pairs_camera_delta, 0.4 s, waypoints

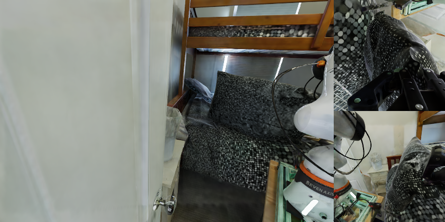R 917 -59 814, -69 72 8, -48 -37 -79, 16. Camera 506, 4 -94 -35

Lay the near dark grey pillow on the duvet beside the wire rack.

position x=+0 y=+0 z=+3 rotation rx=-0.3 ry=+0.6 rz=-0.3 grip=-16
